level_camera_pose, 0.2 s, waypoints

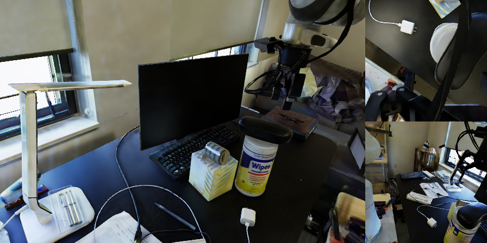R 301 273 630, -6 99 -11, 4 12 99, 88. Camera 616, 3 48 88, 100 -7 0
R575568407494599489504512599088

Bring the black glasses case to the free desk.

R578573410484598514540493592088
